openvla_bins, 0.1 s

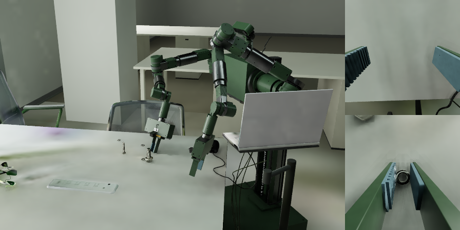R -97 178 1881, -26 96 2, -76 -22 61, 18. L 100 234 1567, -26 93 25, 36 -15 92, 86. Camera 827, 0 -94 -34

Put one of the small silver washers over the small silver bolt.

128 124 127 128 128 128 31 128 128 128 128 128 128 254
